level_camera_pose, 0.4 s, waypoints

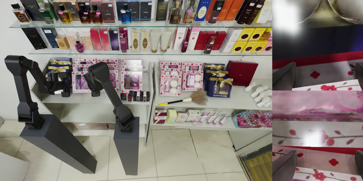R -324 817 742, -26 60 76, 2 79 -61, 59. L -513 819 739, 20 60 77, -1 -79 62, 60. Camera 906, 0 78 63, 100 0 0
R419704436474560576502579439059 L372705435520560577499421562060

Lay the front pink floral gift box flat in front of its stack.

R418705437474559576502579439060 L373706436520560577499421562061
